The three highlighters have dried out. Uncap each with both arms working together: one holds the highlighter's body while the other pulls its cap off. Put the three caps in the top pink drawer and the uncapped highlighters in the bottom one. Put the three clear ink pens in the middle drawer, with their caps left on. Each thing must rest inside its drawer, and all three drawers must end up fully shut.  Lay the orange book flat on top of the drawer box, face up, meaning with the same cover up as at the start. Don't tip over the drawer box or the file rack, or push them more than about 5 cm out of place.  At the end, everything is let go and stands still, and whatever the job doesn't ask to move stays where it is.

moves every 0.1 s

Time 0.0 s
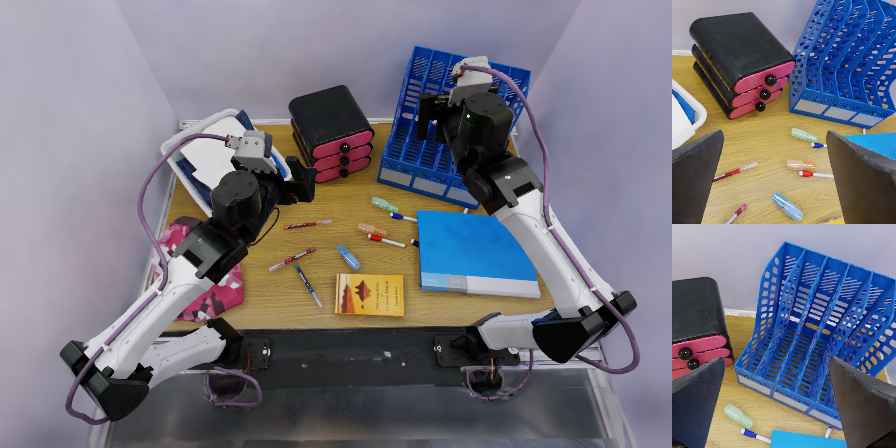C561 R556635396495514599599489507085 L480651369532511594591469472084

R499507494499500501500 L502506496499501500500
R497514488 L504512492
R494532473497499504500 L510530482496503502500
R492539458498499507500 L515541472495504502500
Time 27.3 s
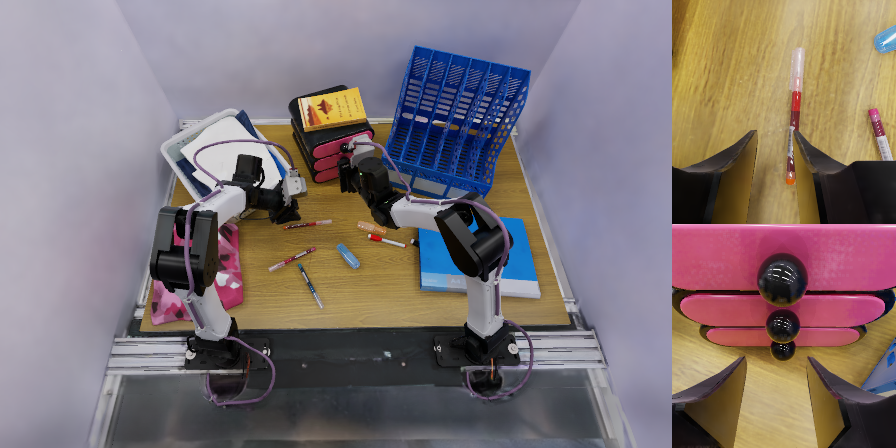C561 R509713417463528589592500539049 L476725385578558522523504403028

R500498503 L506508485494503498500
R500501501 L505507487495503498500
L503504492496502499500
R501502499 L501502495497501500500
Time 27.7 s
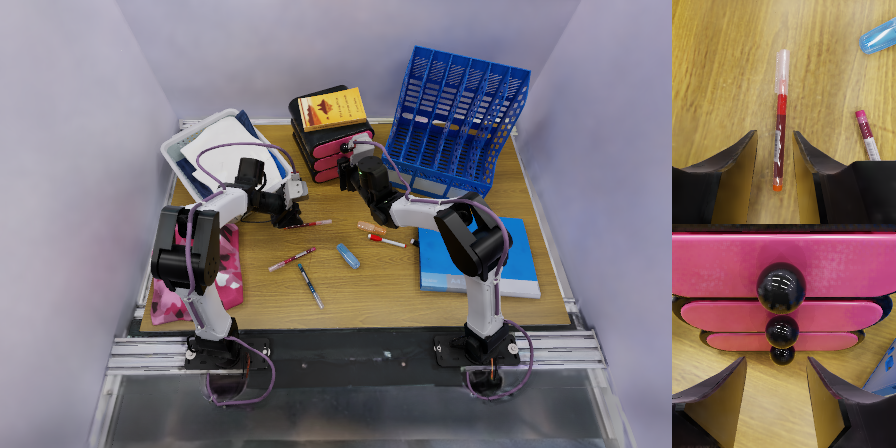C561 R509712417463527589592500538049 L478726382580557518521501402028

R501502499 L500501497
R501502499
R501502499
R501502499 L499499502
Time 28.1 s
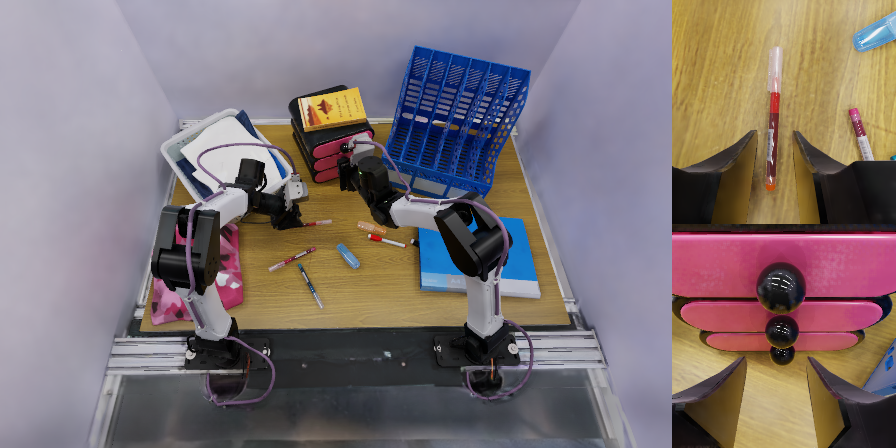C561 R509712417463527589592500538049 L478727381580558516521499402028

R501502499 L499499502
R500502499 L500498503
R500502499 L500498503
R500502499 L500498503
R500502499 L500498503
R500502499 L500498503
R498503504 L500498503
R497505510500501500500 L500498503
R494507519500502500500 L500498503
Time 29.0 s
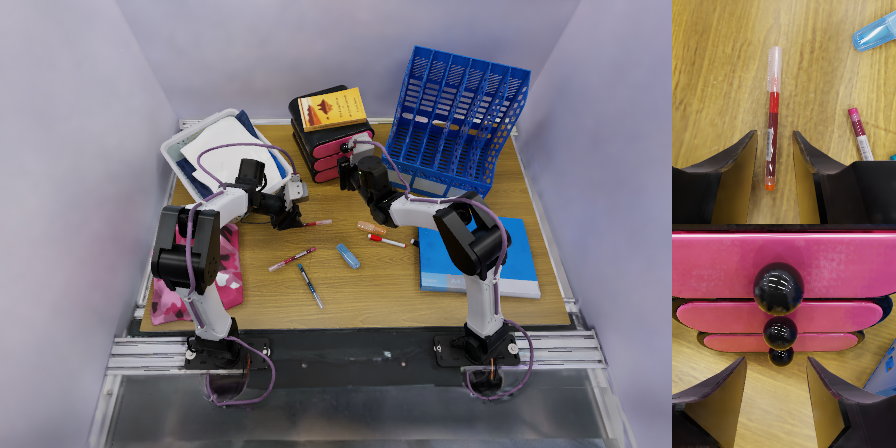C561 R509713419464527589593499538049 L478727381580558516521498402028

R492507527500503500500 L500498503
R493504525 L500499502
R496502519
R499500510
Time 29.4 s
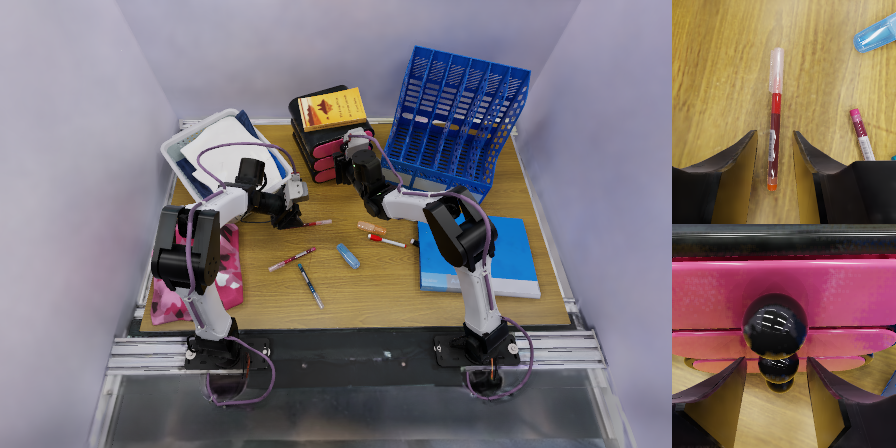C561 R507716425465527590593499536049 L478727381580558516521499402028

R500498505
R500498503500502500460
R500498503500502500460
R500497504501502500463 L502506501
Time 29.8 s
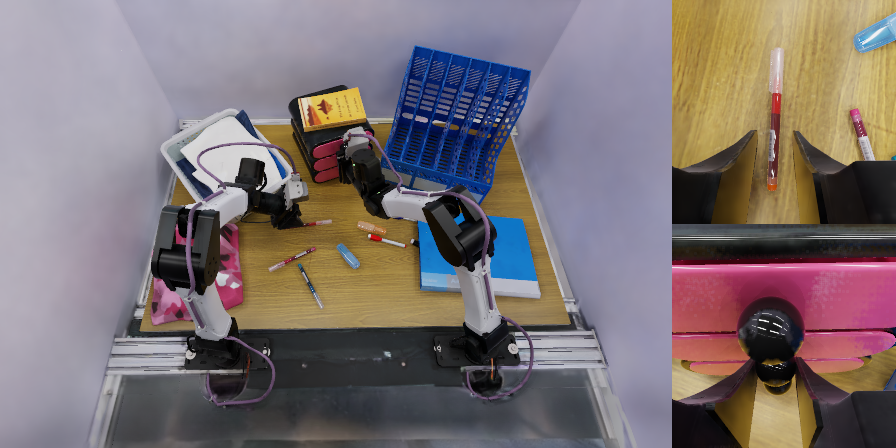C561 R507716426466528590593499536030 L478727381580558516521499402028

R499497503501501501471 L504511502
R499497500501502501471 L507519502501501500500
R499497497501502501471 L509526501
R499497492501504501490 L507527500
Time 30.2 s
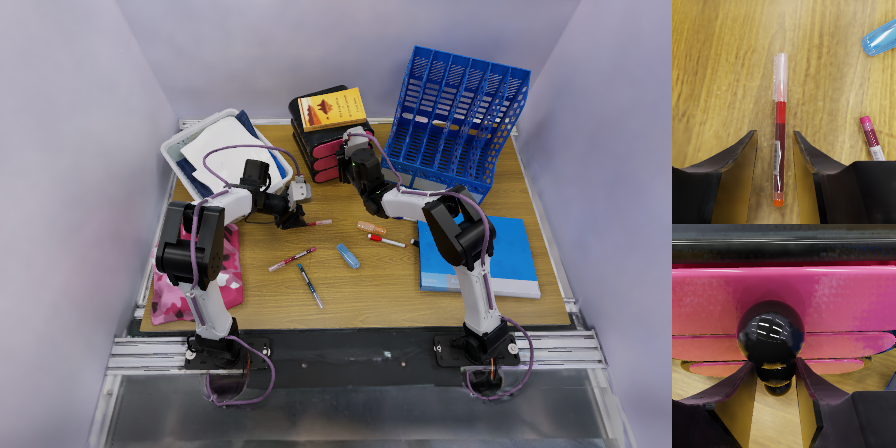C561 R507716426466528590593499536030 L480730383580557516518501402028

R500497488501505501490 L505525498
R501497485500507501490 L501521498
R502497482500508501490 L500517498
R502497479500508500490 L499514496
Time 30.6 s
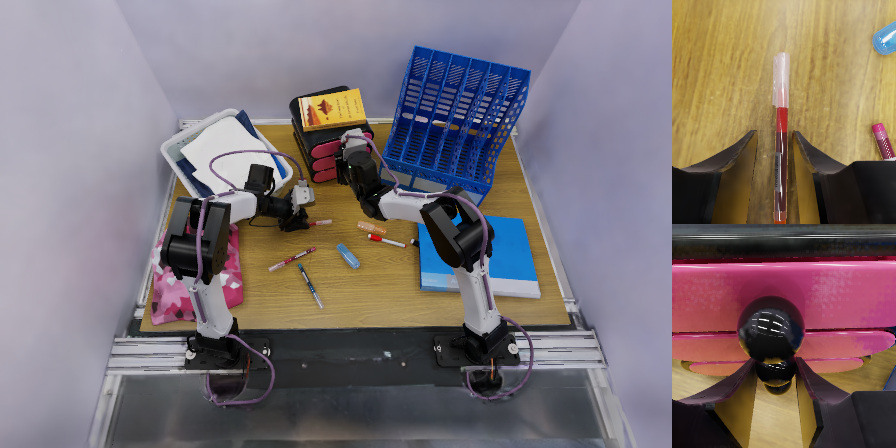C561 R506716425469527591595499532030 L482734384581557516518502402028

R502498476500508500490 L498511495
R502497475500508500490 L497510494498499501471
R502498475500507500490 L497510494497499501471
R504498473500506500490 L497510494497499501482
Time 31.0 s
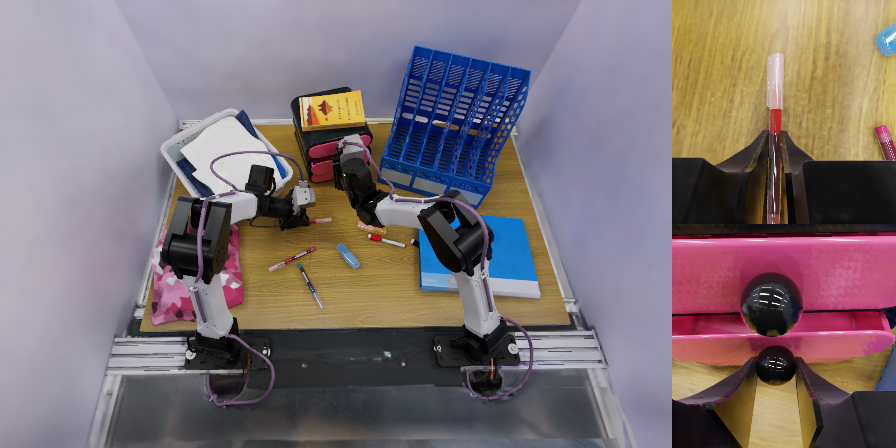C561 R506716420476527593597499525030 L482735384581556516518503402009

R505497472499504501490 L497510493497499501491
R509497460499503501490 L500503490497499501491
R512497450 L503497487497499501491
R515498439 L502482472493501497491
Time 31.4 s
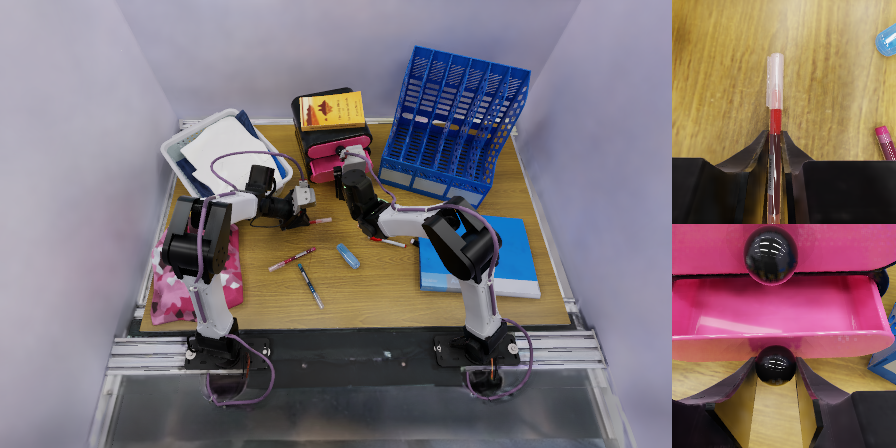C561 R508716410478527594597499523030 L483735383581556516518502402009

R516497436 L500468458490503493491
R515497440 L491455448486505488491
R514497445 L486446443483506482491
R511496459 L489443458485498484491
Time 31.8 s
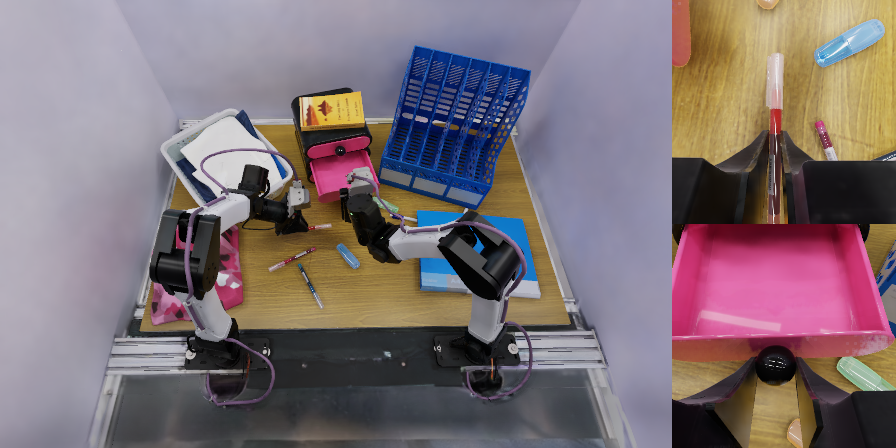C561 R512716394479528594597498522030 L481724373586551508515492401009

R509496469 L493442475488490489491
R506496481 L507435504495479497491
R504496487 L515431524498470502491
R504496490 L520434544501462508491
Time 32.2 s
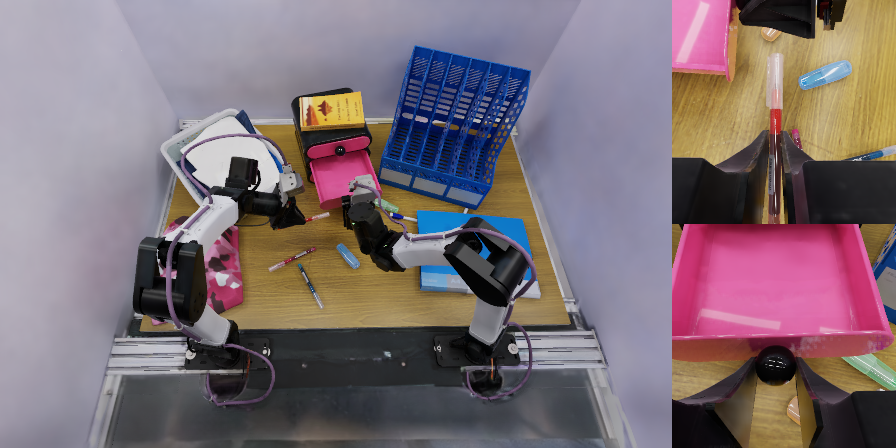C561 R513716390479528594598498522030 L483707372585549520529487405009

R504496491 L519434561504456511491
R504496491501500501533 L521450572505458510491
R504496490501500501533 L523468575505462508491
R503496492501500501531 L527501573502472505491
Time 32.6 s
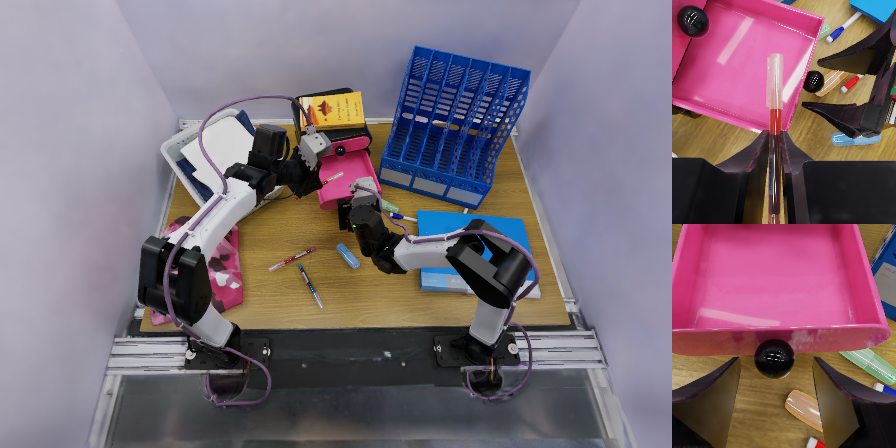C561 R513716388479528594598498522060 L494693390570555546557497418009

R501496496 L529524567500480503491
R501495493 L526524556501486501491
R502496486 L524511550504490499491
R505493473 L519493539508493497491
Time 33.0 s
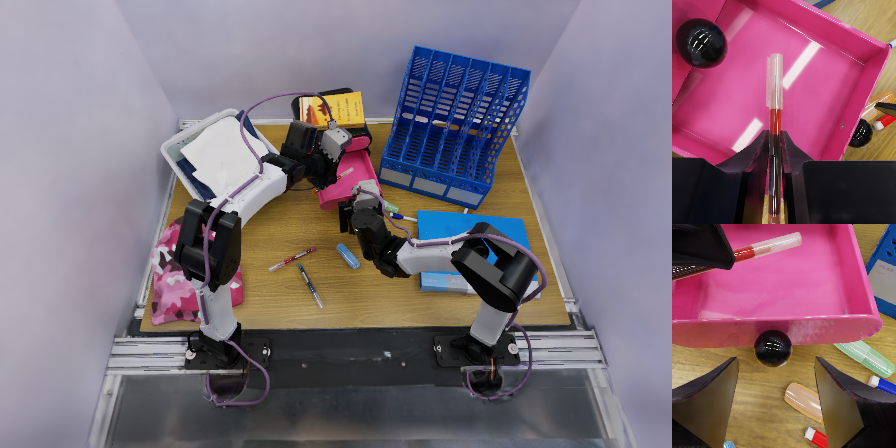C561 R514714385479527594598499522062 L502707404561563548565495424009

R506489465 L515483532509495496491
R498497461496498498496 L508481522508496497491
R490507461491497496500 L504482517507496497491
R476524455484494491487 L502484513506496498491
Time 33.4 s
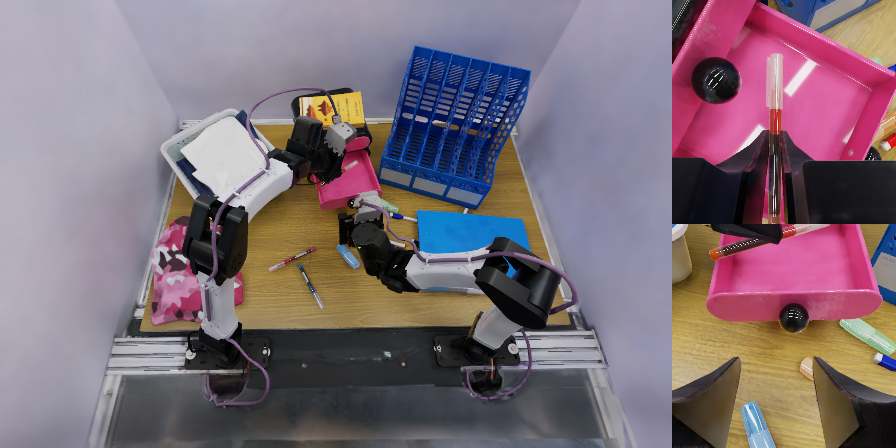C561 R512709374475525594597502525058 L504706408561561551566496425009

R467535448478492488490 L502485511506497498491
R457534443475490487484 L502485511506497498491
R454535441474490487490 L502485510506497498491
R460543441473490485485 L502486510505497498491
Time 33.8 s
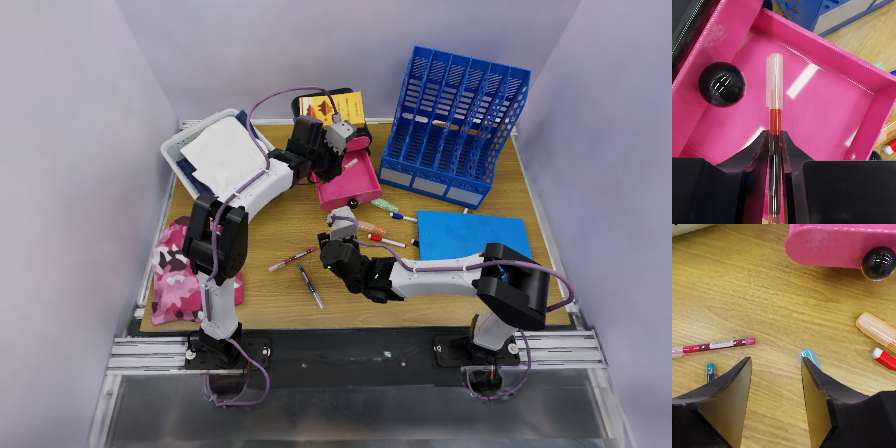C561 R496714356466544583593502537039 L504705409560559553567497426009

R465549440472489483491 L502488507504498498491
R473544447475490484491 L501491504503499498491
R478537454478492486500 L500496501
R487529466483494489500
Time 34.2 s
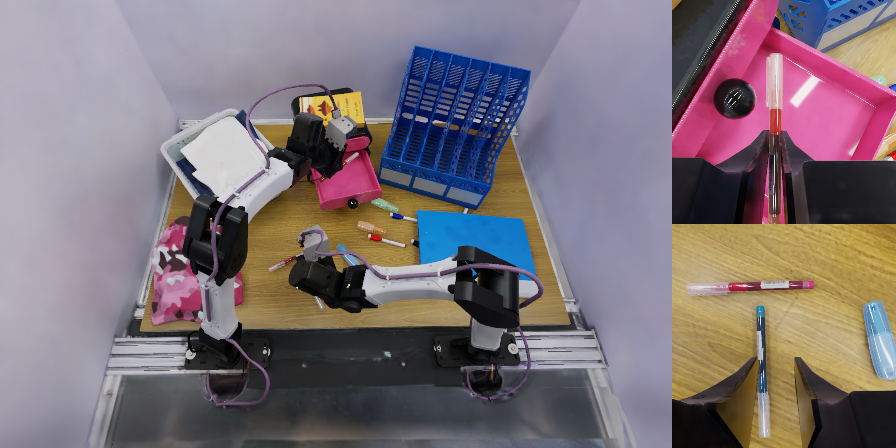C561 R485722341464562569589501545029 L505703411561556556568499427009

R492524475487496490500 L499500498
R498519485490497492500 L499501498
R500515491493498493500 L498501498
R501512494495499495500 L499501498
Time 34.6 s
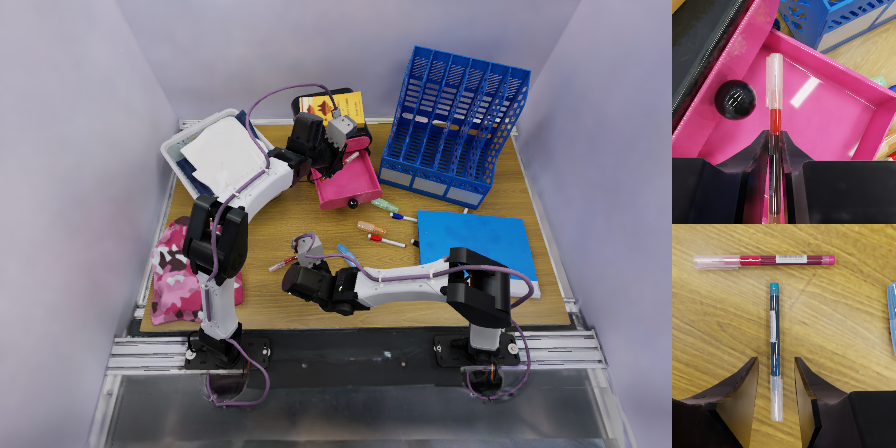C561 R484725337465568564588501547029 L505702411561556556568499427009

R500510496496499495500 L499501498
R499509496496499496500 L499501498
R499509496496499496500 L499501498
R499508497497499496500 L499501498
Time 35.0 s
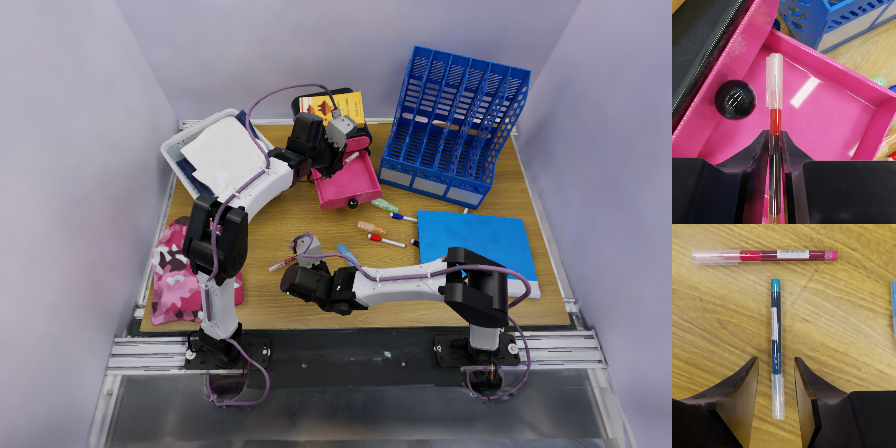C561 R484726337466570563588501547029 L505702411561556556568499427009

R501507498498499497500 L499501498
R501504499 L499501498
L499501498
L499501498
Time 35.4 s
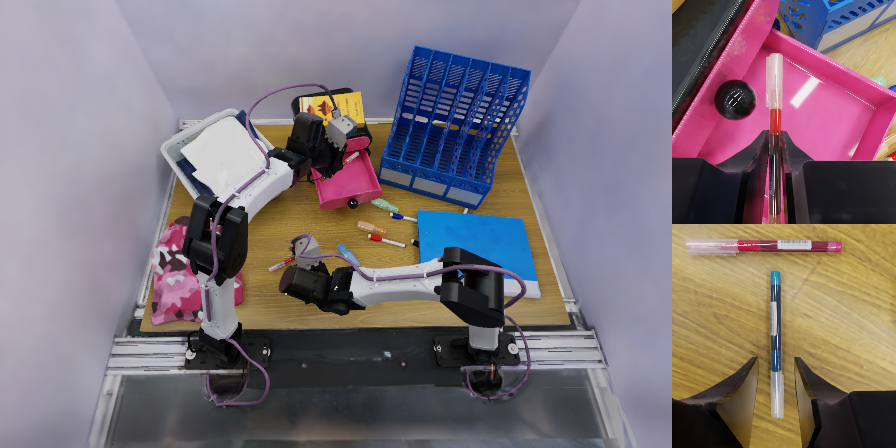C561 R484728336467572561588499548029 L505703411561556556568499427009

L499501498
L499501498
hold
hold
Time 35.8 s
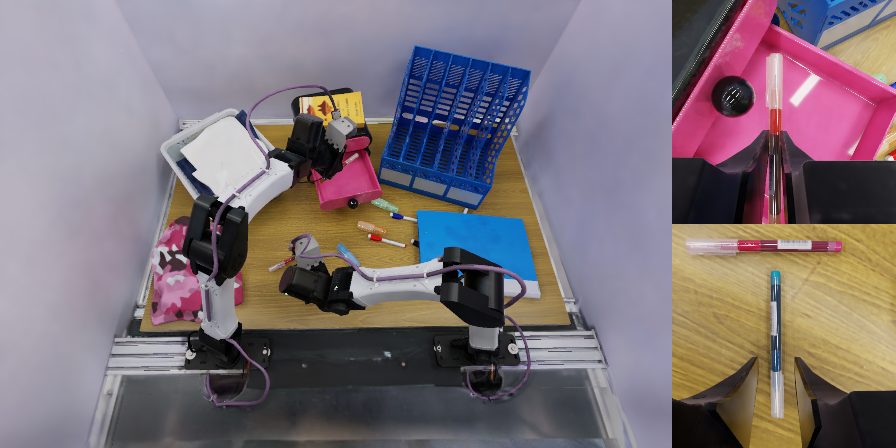C561 R484728336467572561588499548029 L505703411561557556568498427009

L500498499
L500497500
L500498500
hold
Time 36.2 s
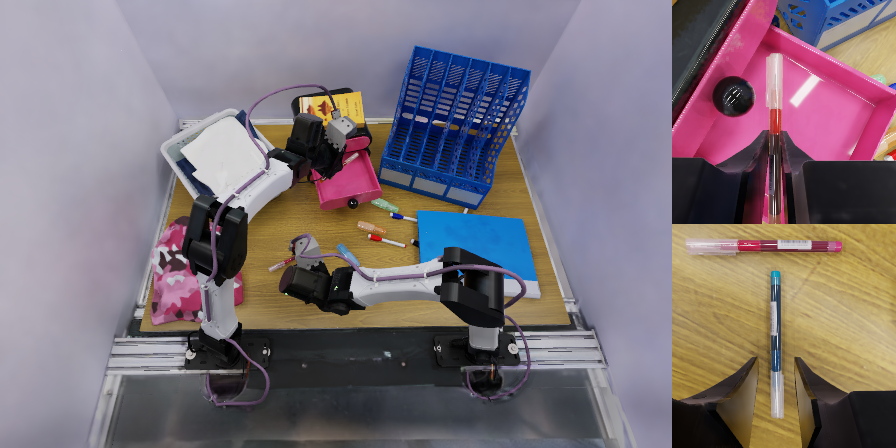C561 R484728336467572561588499548029 L505703411561557556568499427009

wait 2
R498505502 L502501502499497498491
R497510504501499500500 L504502504499493495491
R495519506501498500500 L506508508499489491491
R495526507 L507514512500486489491
R497527505 L506521515501488491491
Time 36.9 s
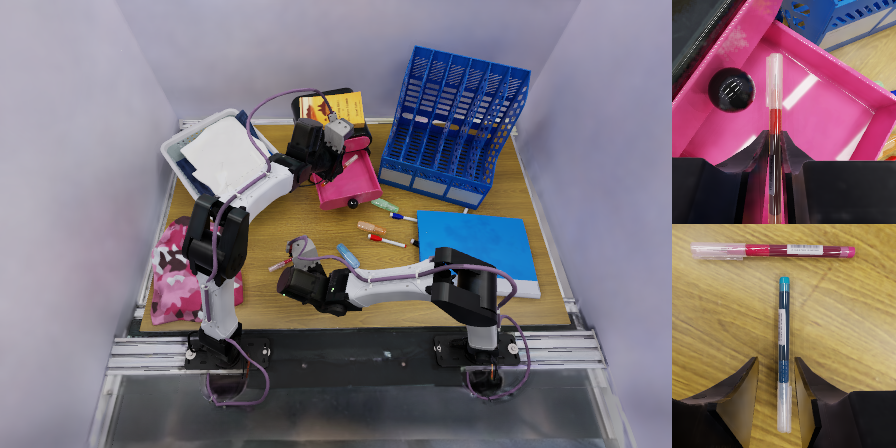C561 R482731337465571562587500549029 L505706411560555558573492433009

R501526505499498499500 L506525518503491494491
R504522503 L505525518503495496491
R504519502 L504530516502496499491
R505515501 L502529512500497500491
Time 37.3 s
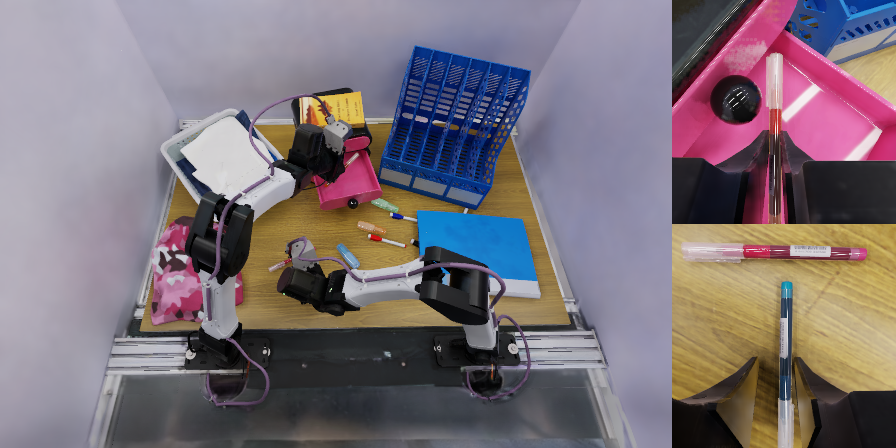C561 R481736338464571561587501550029 L506709414560550562575490435009

R506513499 L500524509
R507512499499499498471 L500518508500497500514
R508512499499499498471 L500515507500497501514
R508511499499499498482 L499516506499497501513
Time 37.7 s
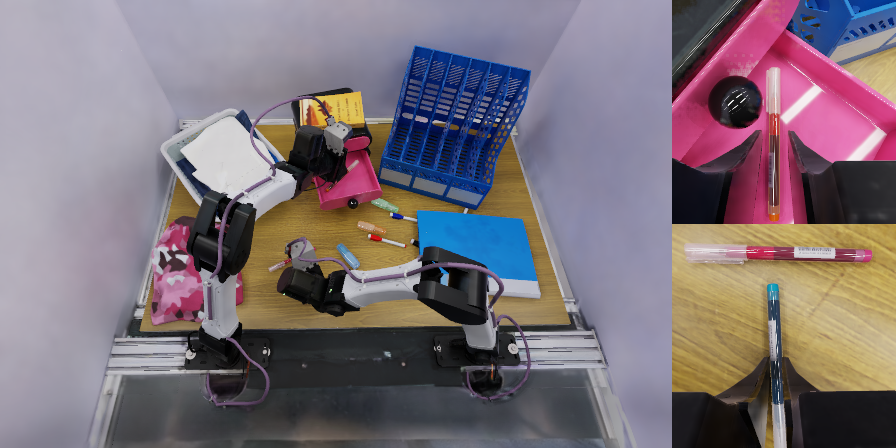C561 R480736338464570561587501550009 L507710414560549563575490435021

R509512499499499497492 L499517506499497501500
R509503499499500497492 L499508502498498501500
R510494499499500496492 L499497498
R514475506499504497492 L487480486499495501500
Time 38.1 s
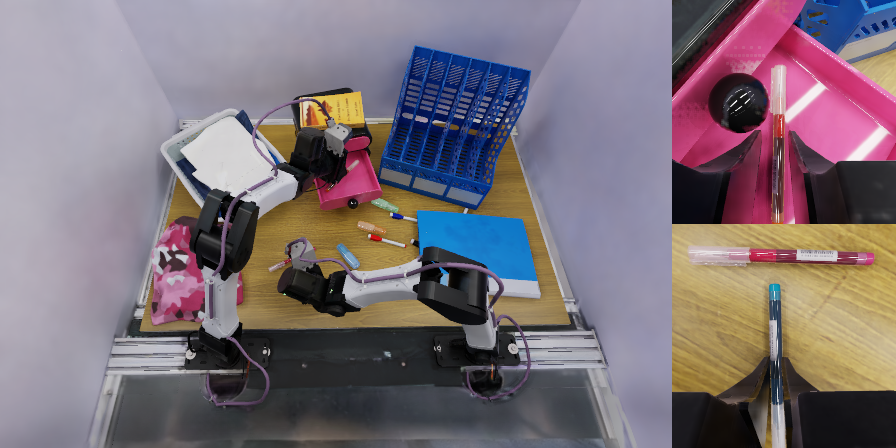C561 R480736339463569562586502550009 L506713415559550563577490437022

R518456514499508498492 L476467476500493501500
R524437531499517500492 L455462461501487502500
R523420546501525505492 L440455454503484502500
R525414556503531508492 L429458452503480502500
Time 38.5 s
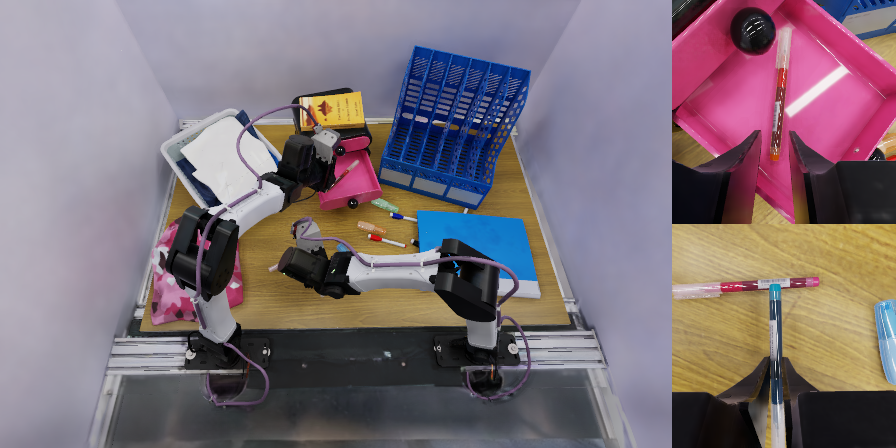C561 R484723348472571564592502538009 L496705403552551569582492444022

R532418559504534507492 L424466453502479503500
R540431561504537505492 L421475454501477503500
R545440563503540505492 L421483451499478504500
R548459569503543504492 L422485449498478504500
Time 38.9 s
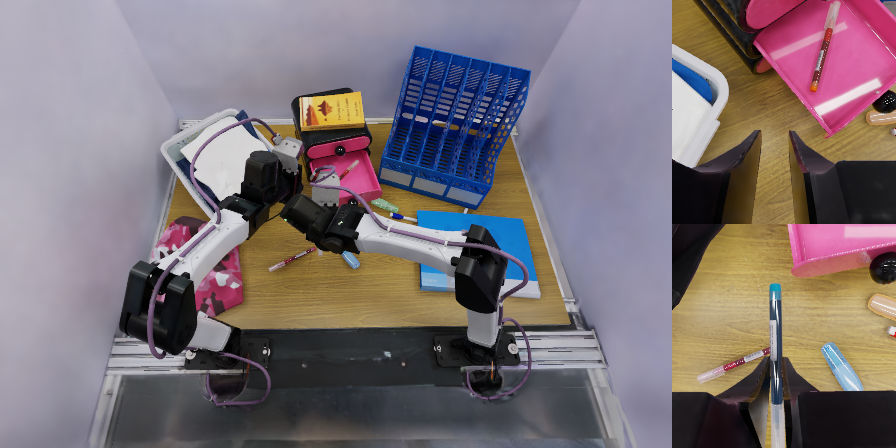C561 R491701368488566574599512505009 L474695389536548580592495461022

R550480572502546503492 L422485448498478504500
R551505570501546502492 L430494447496484506500
R550516565501545502492 L439505445493490508500
R543516554502539502492 L466528448487506512500
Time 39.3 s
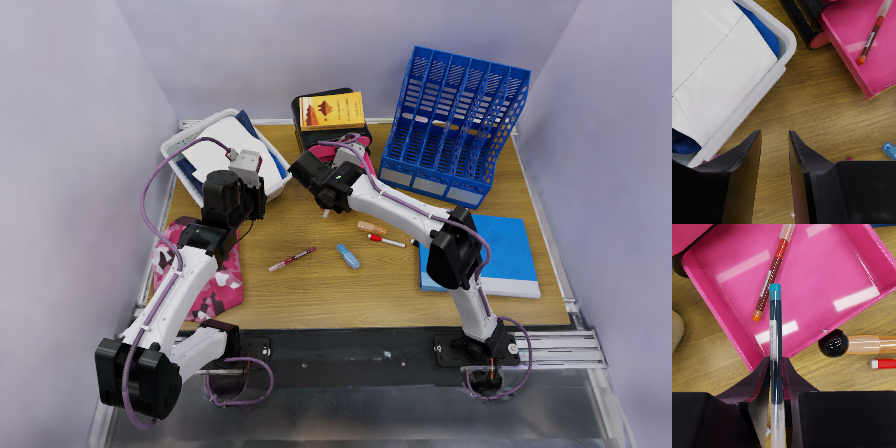C561 R503703392517567572591517463009 L453689375520546587598498479022

R536510545504534503492 L490547451482519515500
R528503529504525502492 L519565457478535517500
R522497517504519500492 L536574461476545517500
R518496506502512498492 L546573465477550516505
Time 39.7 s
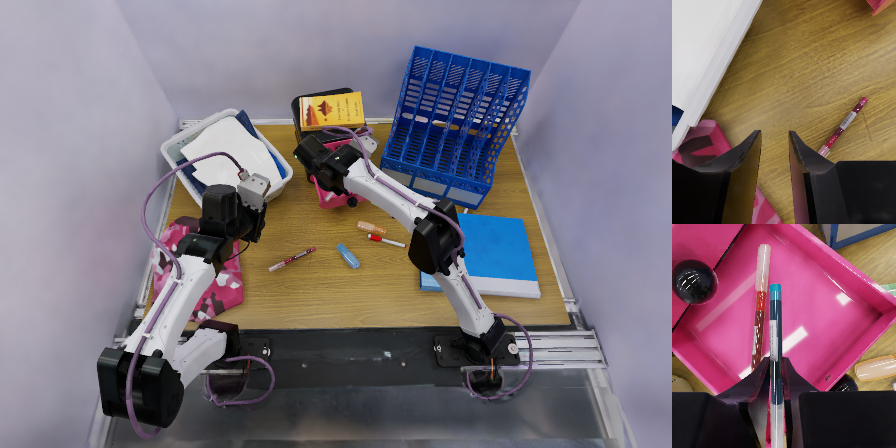C561 R508707402529567568580522445009 L454702366529561574592505461022

R515496502502508496492 L551568466479552515505
R513496499501505496492 L545557469483547512500
R513495499501504495492 L537545472487541509500
R512495499501504495492 L526529478492531506500
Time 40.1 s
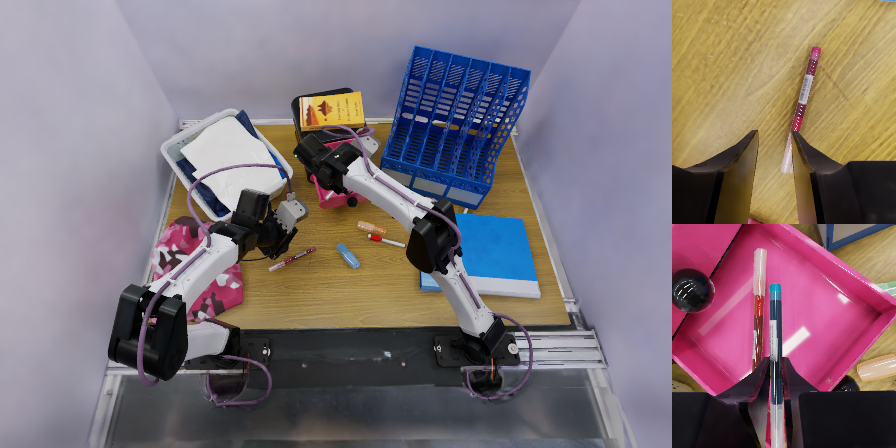C561 R509707403531567567578523441009 L468724359546580540563502422027

R512495500501503495492 L518519483494524504500
R510495500501503496492 L512507488497516502500
R507496500501502497492 L507501491498511500500
R505497501 L506497493498508500500
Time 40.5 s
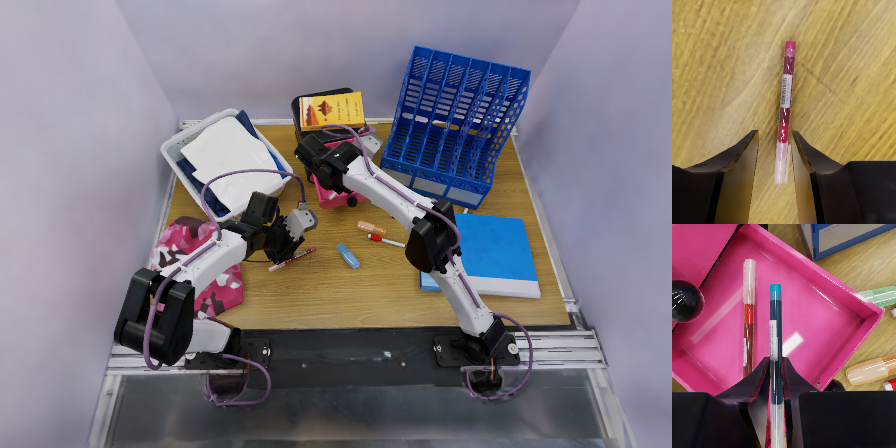C561 R511706403536566566577520439009 L471728357548582532553502415027

R501498501 L505497493498506499500
R498498501 L505497493498505499500
R497499501 L504497493497505499500
R497499501 L504497494498504499500
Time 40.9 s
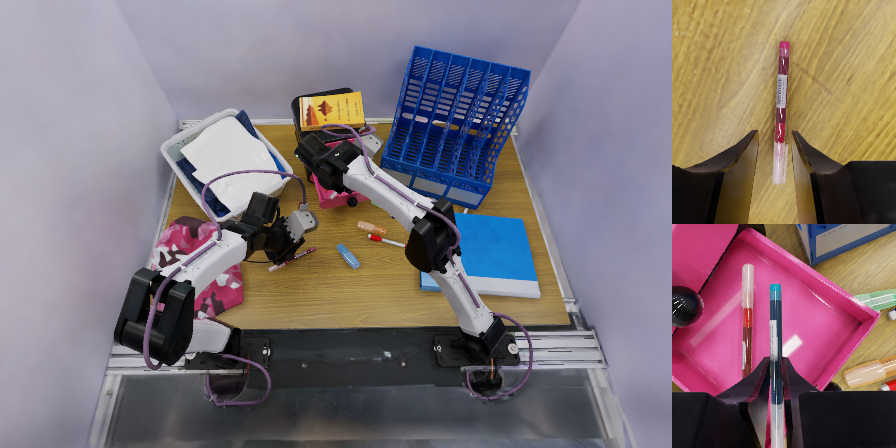C561 R512706403536565567577519439009 L471728356549582530551501414027

R497500500 L503496496498503500500
R498500500 L502496499
R498500500 L502497501
R498500500
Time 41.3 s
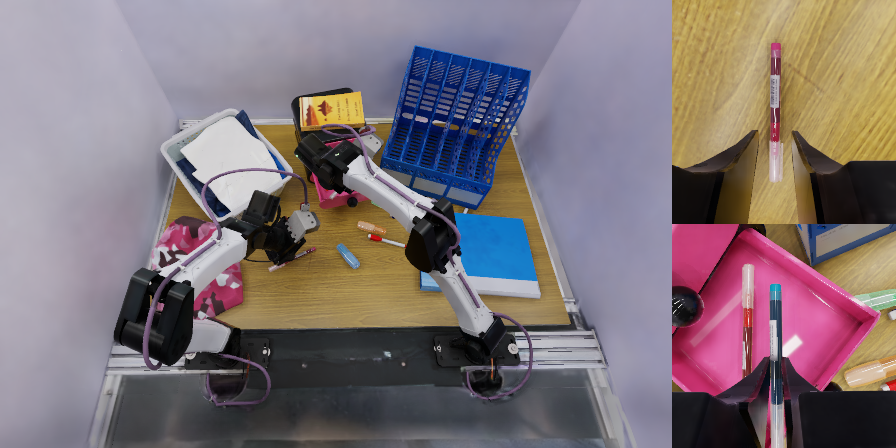C561 R512706403536565567577519439009 L472727355550582527548500413027

R498500500
R498500500
R498500500
hold
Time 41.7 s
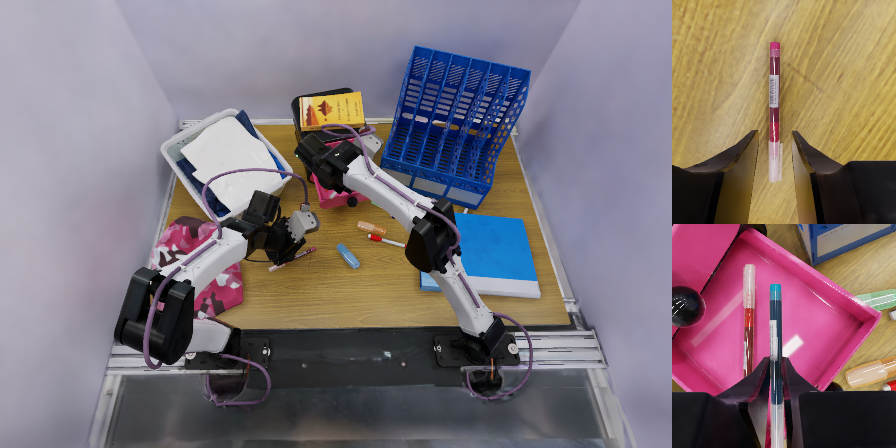C561 R512706403536565567577520439009 L472727355550582527548500412027

hold
hold
hold
R500504504500499500492
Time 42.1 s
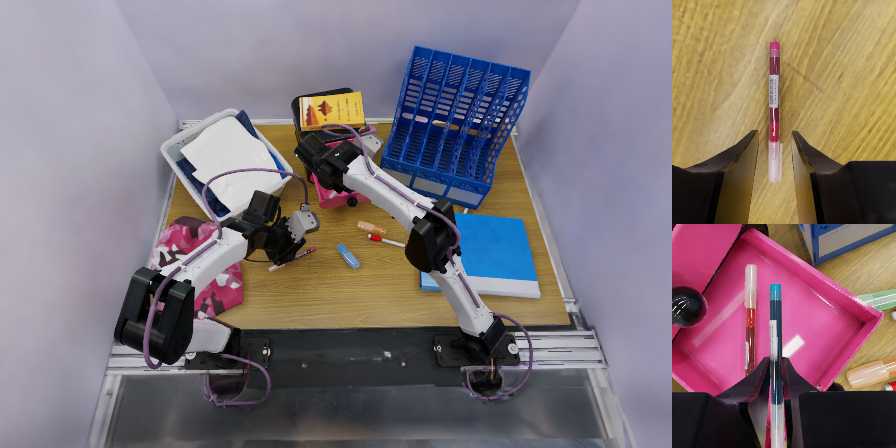C561 R512705403536565567577521439009 L472727355550582527548499412027

R500508509500498500492
R501517515499497500492
R503525520498497499492
R504531522498497499492
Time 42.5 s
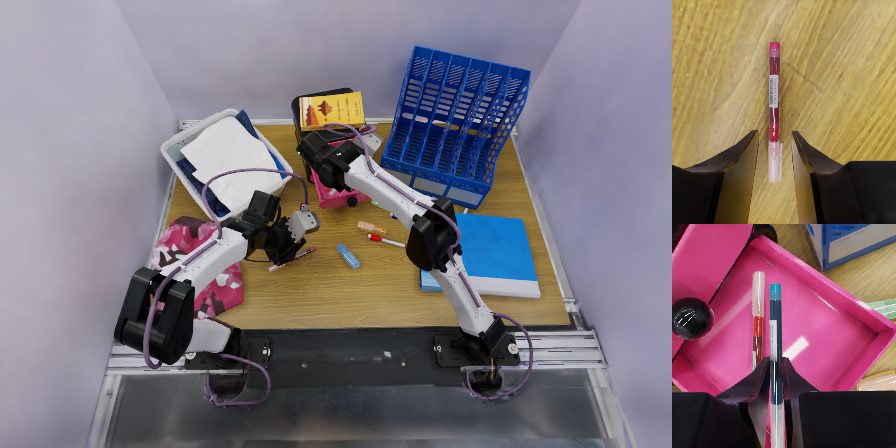C561 R512707408535564569577523440009 L472727355550582527548499412027

R503534522497497499492
R501533516497497499492
R499526512497497499492
R498519506497497499492 L500505501
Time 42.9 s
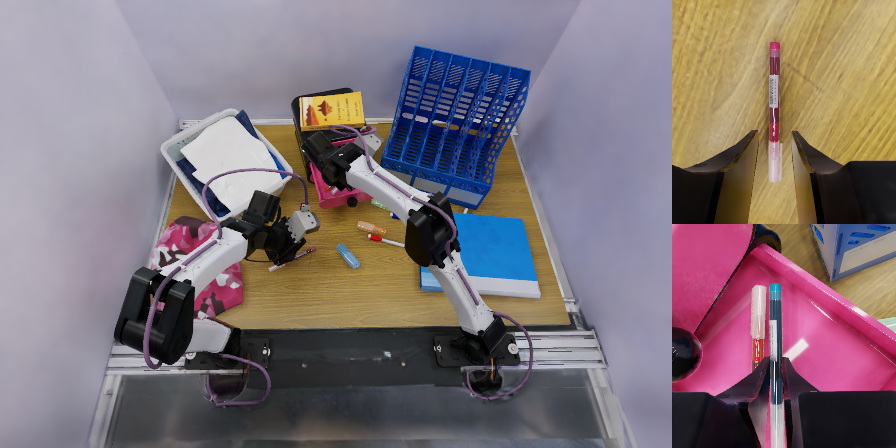C561 R513714413535564569577522440009 L472727355550582527548499412027

R498513502497498499492 L501511502501501500500
R499510501497498499515 L502520503
R500508500498498500515 L503528502501502500500
R500506500498498500513 L502530498
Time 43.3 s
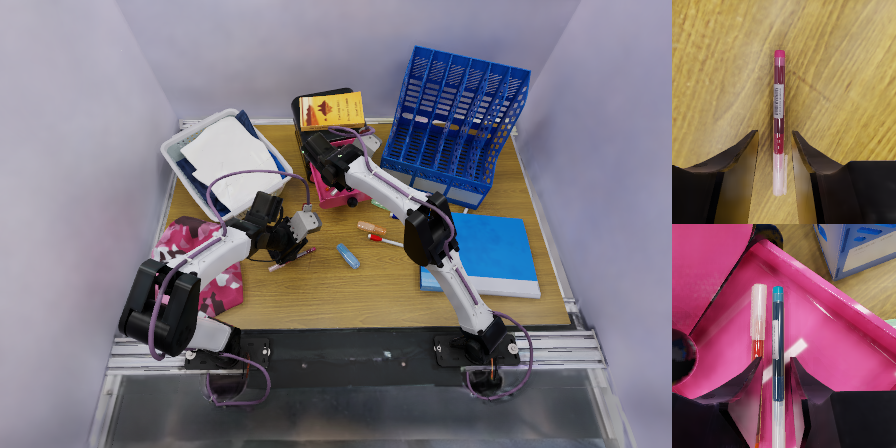C561 R512716413534564569578522441022 L473731357550582527548500412027

R500505500 L501527497
R501497494 L501519498
R501489488 L500515499
R501472476 L499512497
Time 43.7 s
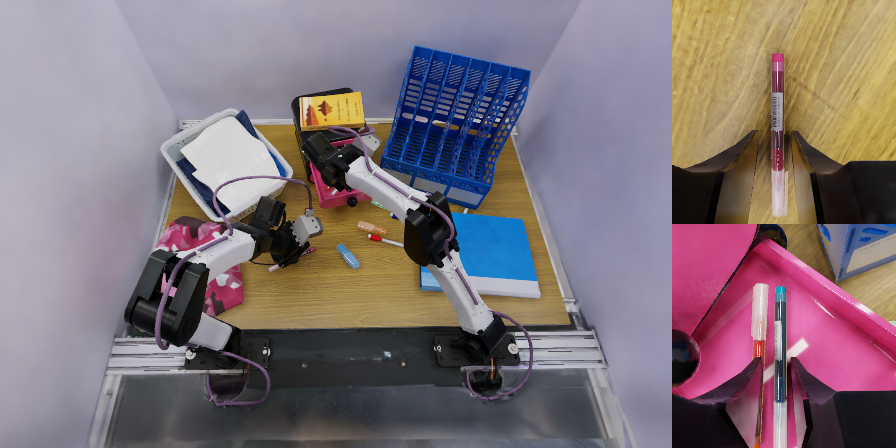C561 R512716414534564569578521441023 L474735357551582528547500412027

R501455464 L498511496
R503437456499498500500 L498510494499501500473
R501421452502495501500 L497510493499501500473
R505414457507485500500 L497510492498501501482
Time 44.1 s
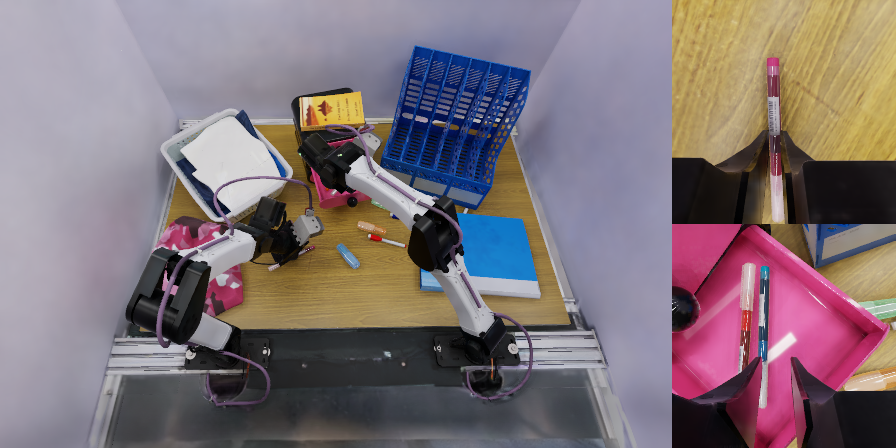C561 R512708405534566567580517443023 L474736358551581528547501412009

R512416462510475497500 L496510492498501501491
R520430470513464493500 L496500492498501501491
R514437482517455493500 L497491492498501501491
R508458490521450493500 L502470498
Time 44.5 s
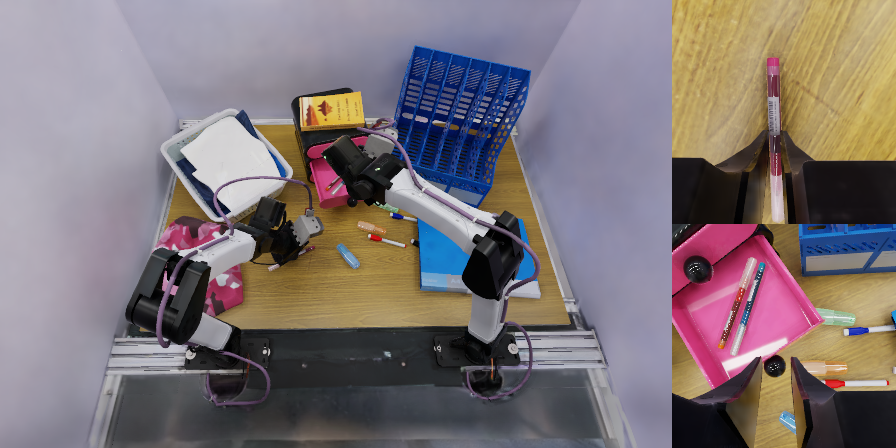C561 R521688391513560579595514474023 L474736357551582528547501412009

R504474495523446493500 L507450504498499500491
R504505495526447495500 L519429520
R500524493529447497500 L526422529500496499491
R497537491530450500500 L530426531497494500491
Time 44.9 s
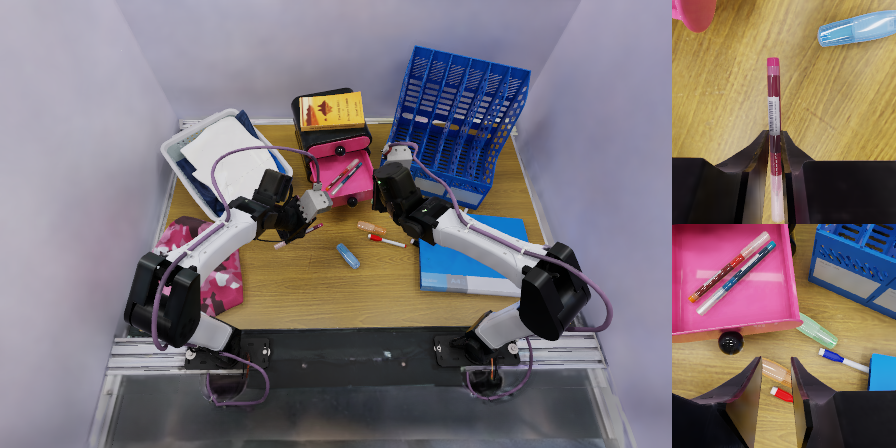C561 R529697386484552584599507515023 L480717366553579531546504411009

R492537492531453503500 L530438530493492502491
R489522498529463507500 L533457534490491503491
R489508502526472509500 L536467540490490503491
R485494506522480509500 L540486545491489503491
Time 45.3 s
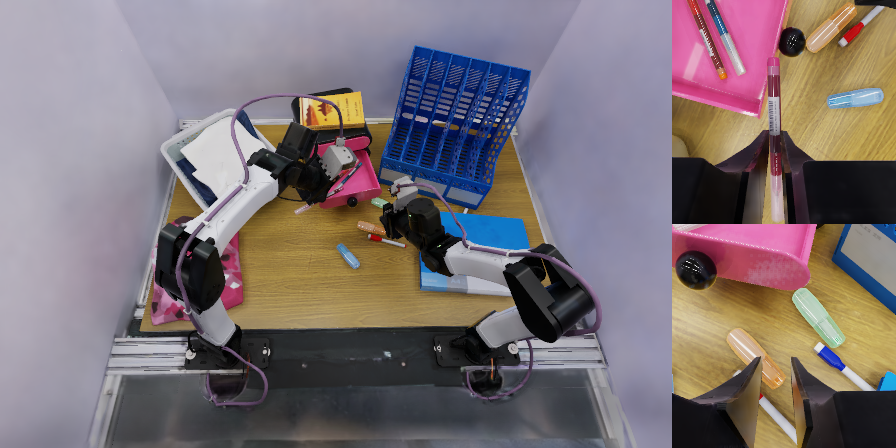C561 R534719381455541579587501549023 L496697384553578533550503414009

R487489506517487509500 L541501548492489502491
R488482505514491508500 L534513541493490502491
R489481504511494507500 L528518535495491502491
R491483503508496505500 L517512523496492502491
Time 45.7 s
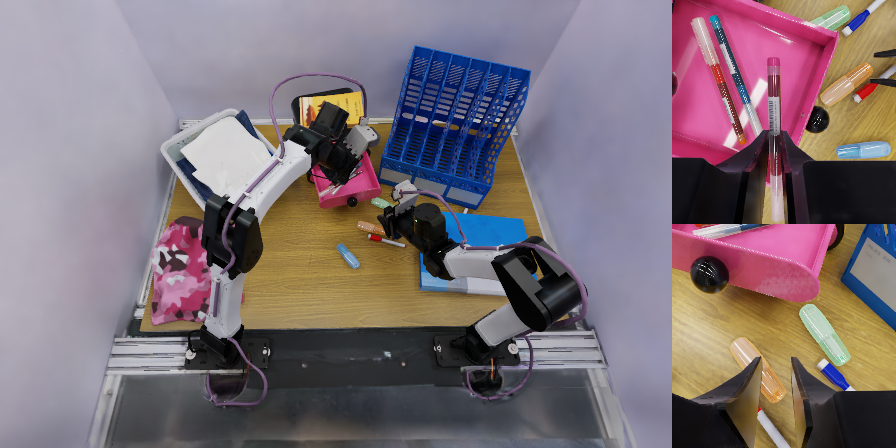C561 R533718382448532579584500555023 L509702399550580532556499417009

R493487501505497504500 L511504516498493501491
R495491500504497503500 L504497507499495500491
R495492500503497503500 L499494502499496500491
R496493500503498502500 L497494499499497500491
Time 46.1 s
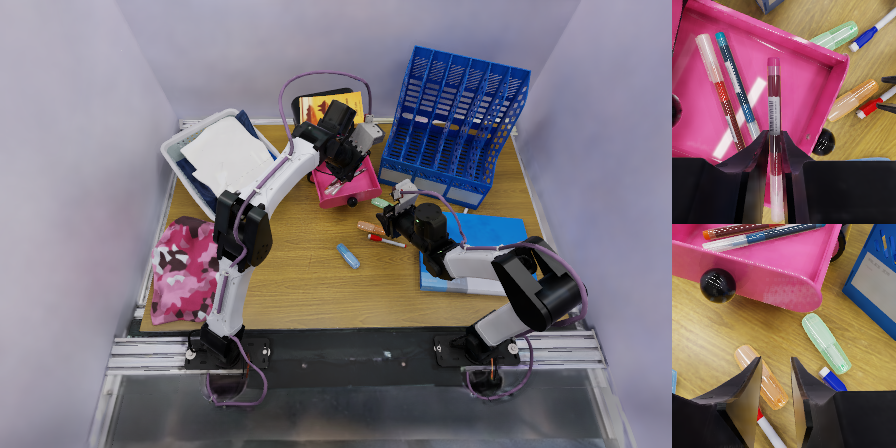C561 R532716383446528579583500556023 L512704402549581533558498418009

R497496500 L497494499
L497494500
L497494500
L498495500
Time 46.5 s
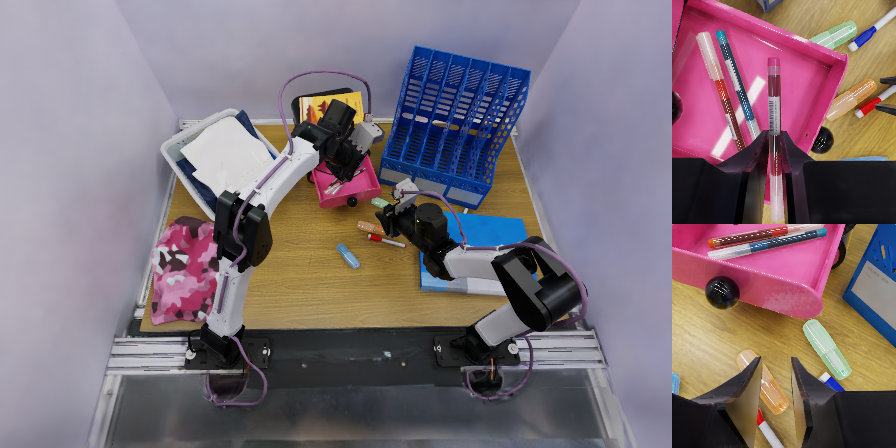C561 R531715383445526579582500557023 L512703401548581533559498419009

R500502499 L498496500
R500502499 L498498500
hold
hold
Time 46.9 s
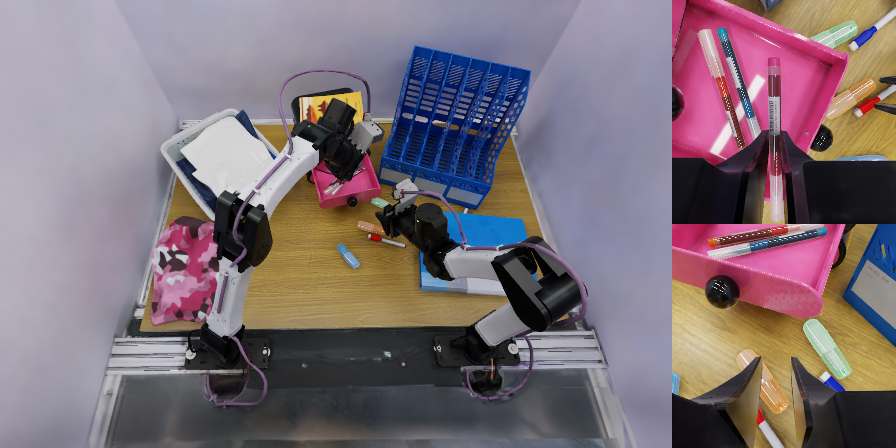C561 R531715383445526579582500557023 L511703401548581533560498420009

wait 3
L501504503
L502509506501502500491
L504519508
L506529511
L507537511
L507544509
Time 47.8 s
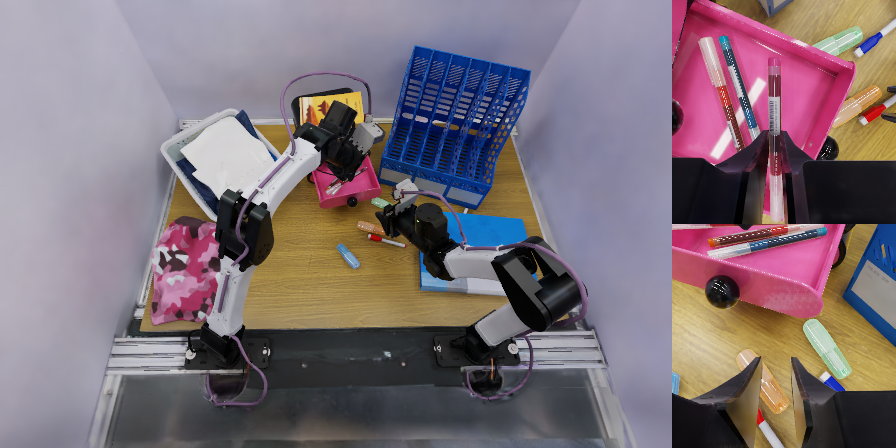C561 R531715383445526579582500557023 L512705403548581534560498420009

L505541506
L505532506
L505522505
L504516504
